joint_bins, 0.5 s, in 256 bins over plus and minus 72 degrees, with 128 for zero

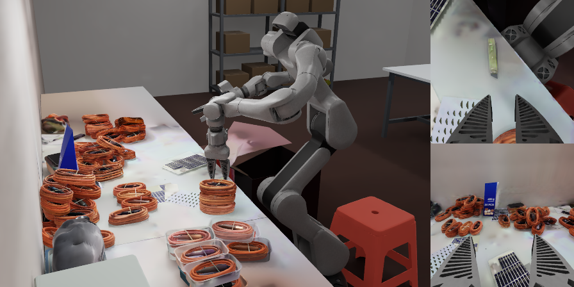R joints -129 4 8 -164 5 -17 5, 335 -259 264, 93 0 -38, -1 -100 -1, 119. L joints -11 50 88 -123 10 34 -75, 349 73 79, -11 -14 -99, -79 61 0, 48. Camera 965 1756 893, -31 -89 -34, -94 33 0

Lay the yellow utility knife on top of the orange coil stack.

128 128 128 128 128 128 128 252 127 112 135 127 127 150 133 102
